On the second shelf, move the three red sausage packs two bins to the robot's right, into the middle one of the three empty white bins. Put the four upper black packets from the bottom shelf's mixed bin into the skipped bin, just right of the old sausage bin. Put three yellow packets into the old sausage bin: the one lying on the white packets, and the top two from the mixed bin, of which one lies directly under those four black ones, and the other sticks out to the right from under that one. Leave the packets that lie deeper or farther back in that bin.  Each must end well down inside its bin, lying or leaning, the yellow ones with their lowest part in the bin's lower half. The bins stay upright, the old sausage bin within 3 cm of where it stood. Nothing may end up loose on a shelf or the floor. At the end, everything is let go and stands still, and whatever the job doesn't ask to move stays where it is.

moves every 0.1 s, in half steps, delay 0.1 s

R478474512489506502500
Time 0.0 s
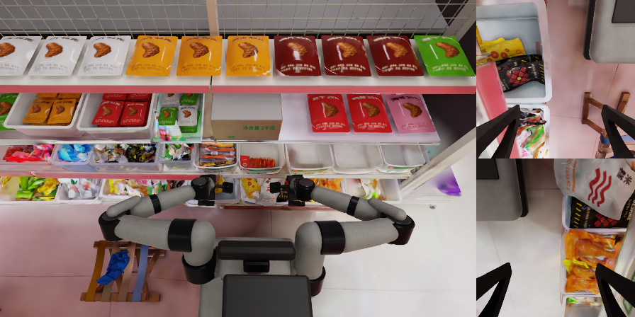C562 R559782354502600502501498600089e612695301 L467783354499600501499501400089e413695300

R456444524476512504500
R432422546488508507472
R423420553502502508472
R422430554515496507460e464482548
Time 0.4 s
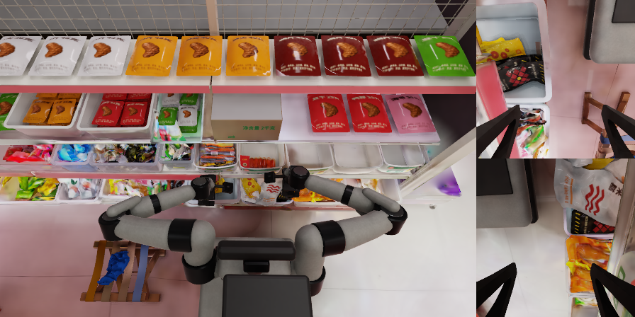C562 R550772359498600492507508599069e608695308 L467783354499600501499501400089e413695300

R424436562526494505478e462482547
R431450562534494503468
R436468554531494504481
R457482537522496503489
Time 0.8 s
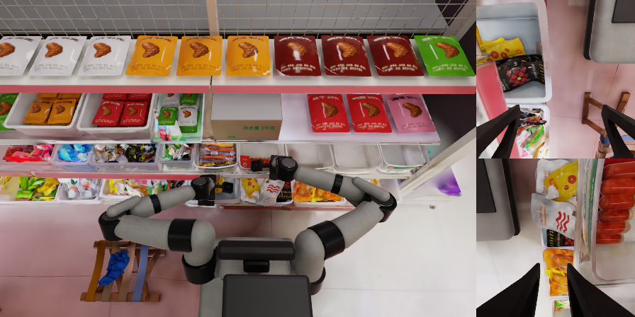C562 R537762369495600506504494600028e603694316 L467783354499600501499501400089e413695300

R456492538527496503493
R452500548533496505493
R446516553535496508493e477542528
R453526550532498509500e479546525
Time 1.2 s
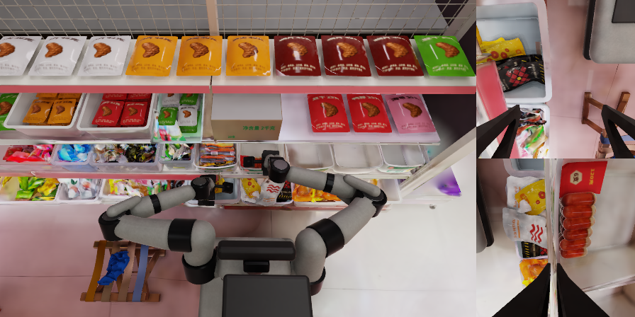C562 R528760379492595529501471596005e599699321 L467783354499600501499501400089e413695300

R475524531518502505500
R485530519507502504496
R491528525507502504500
R494530527505502503500
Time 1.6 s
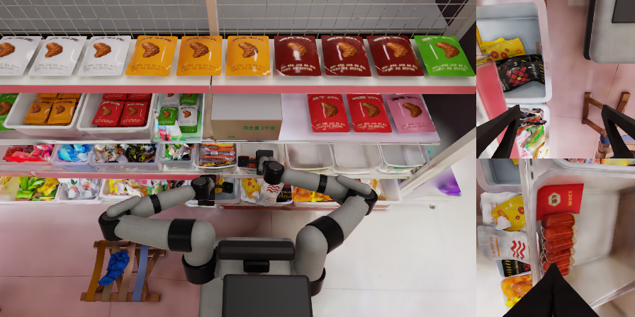C562 R523764385488591540503460592000e597706324 L467783354499600501499501400089e413695300

R491524521505502503500
R490514520499500504500
R490512515495500504500
R494510513492500502500
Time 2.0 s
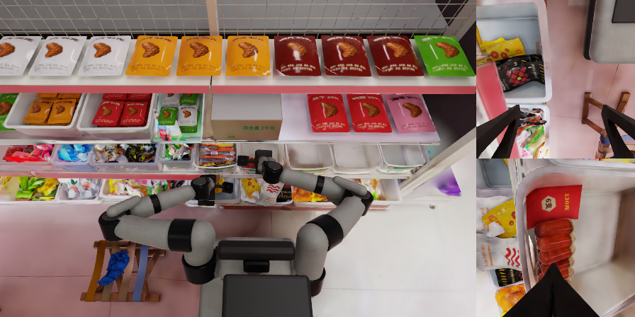C562 R522769389486590541505459591000e595711325 L467783354499600501499501400089e413695300

R490512505492500502500
R492510505492500505500
R493508507492500505500
R496512507493500503500e494494506
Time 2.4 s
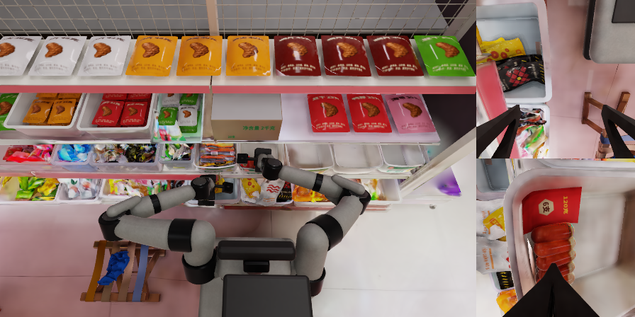C562 R521771390485592537506464593000e594711326 L467783354499600501499501400089e413695300

R495510504494500501500e494492506
R495500504
R495496504
R496498502
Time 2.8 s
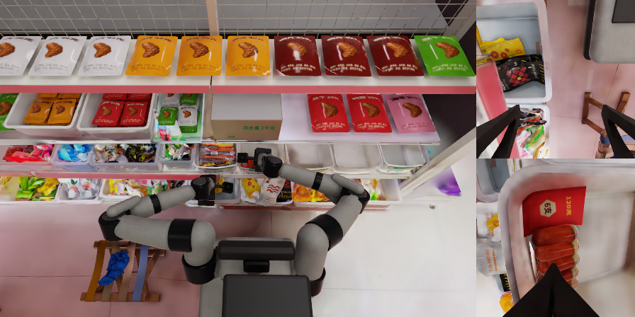C562 R521773390484593533507467594000e594711326 L467783354499600501499501400089e413695300

R496498502
hold
hold
hold
hold
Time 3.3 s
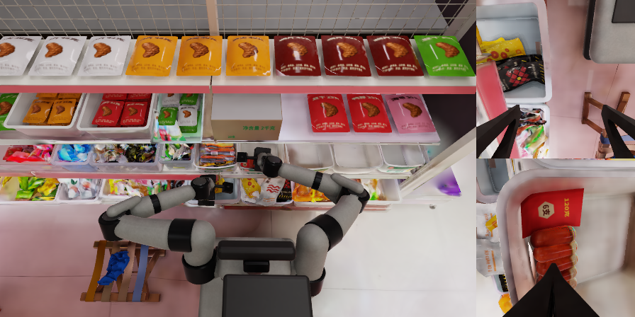C562 R520772391484593534507467594000e593711327 L467783354499600501499501400089e413695300

hold
R497514505491498496500
R492528509480496490500
R492530509478496486500
R488524504483496486500
R497516512494498487500
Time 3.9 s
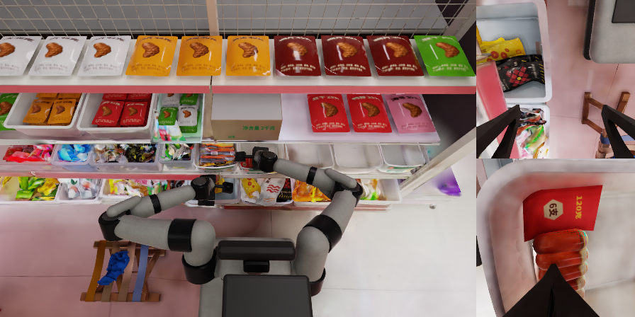C562 R519778392490597521504479598000e587708331 L467783354499600501499501400089e413695300

R504512519504498486500
R511508524510500488500
R515506529513500492500
R518508531514500497500
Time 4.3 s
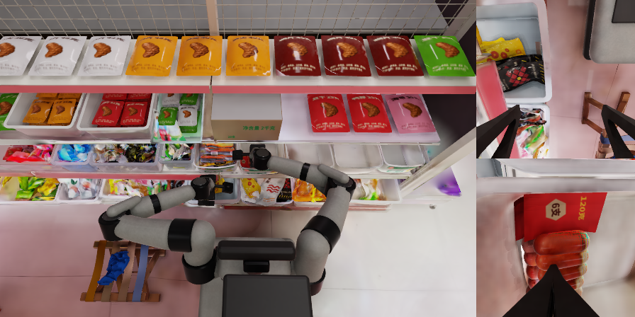C562 R519778396497597524500476597000e582707333 L467783354499600501499501400089e413695300

R520510535514500500500
R519520529510502507500
R520528525506502513500
R518536516502502516500
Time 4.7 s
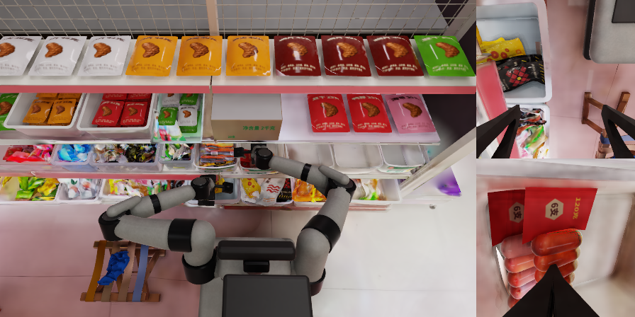C562 R520778402493594533499467594000e583709333 L467783354499600501499501400089e413695300

R515540510498504513500
R508542505496504514500
R504538505497504515500
R508540505497504515500
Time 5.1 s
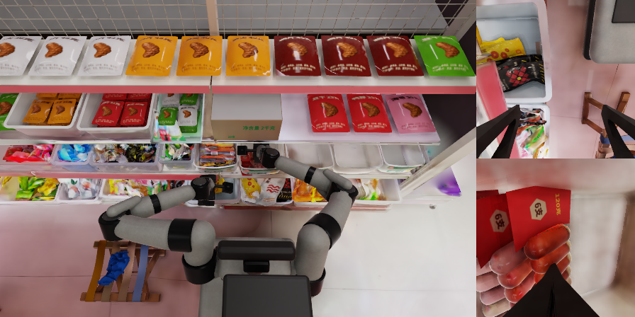C562 R520782406484592535503465593000e587715331 L467783354499600501499501400089e413695300

R511544505497504515500
R512540510496506517500
R514532516501506517500
R515514529505510522514
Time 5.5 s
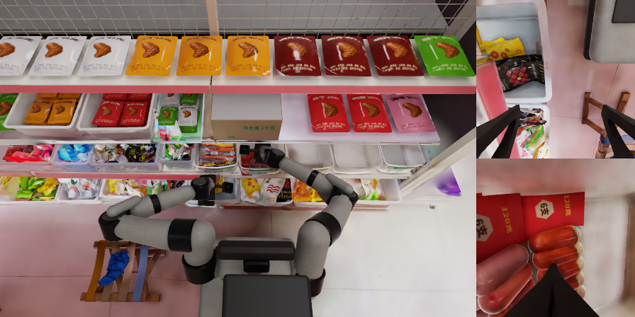C562 R520787409473589536508465593000e588721329 L467783354499600501499501400089e413695300

R516510530503514525508
R521512530500520529512
R521516530500522529505
R519520529501524527510
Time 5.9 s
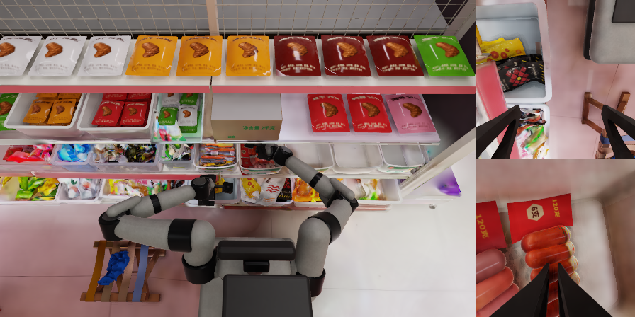C562 R521786416460582542523465591010e590727327 L467783354499600501499501400089e413695300

R519522529503524525508
R516516523502520523509
R515508517500516522506
R513494506501510517507
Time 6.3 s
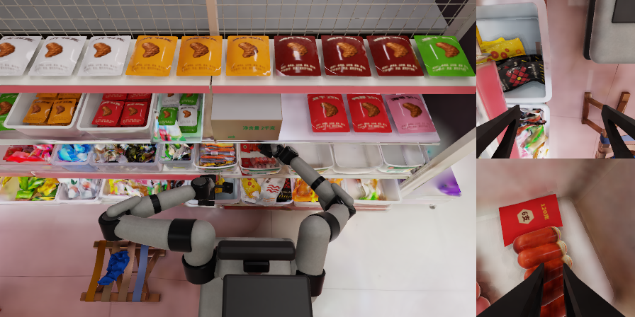C562 R523785423452572550541468585020e590734324 L467783354499600501499501400089e413695300

R510484499502506516505
R500484493497502515506
R493486493495500516500
R491492492495500511500
